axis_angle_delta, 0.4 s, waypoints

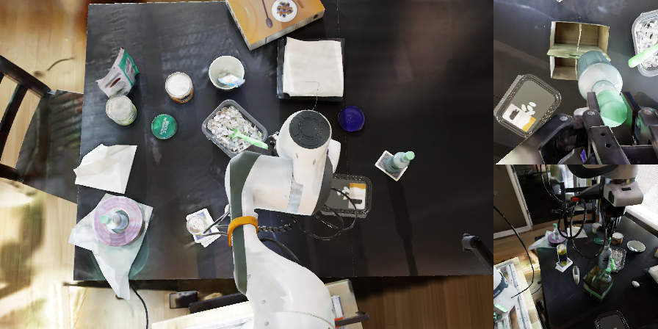R 451 -154 341, 2 2 -100, 93 37 3, 26. Camera 283 -24 1352, 18 -4 -98, -20 -98 0

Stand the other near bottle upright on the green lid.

position: 10.5 13.1 -2.7; rotation: -0.17 0.23 0.96 5.7; gripper: 0.0
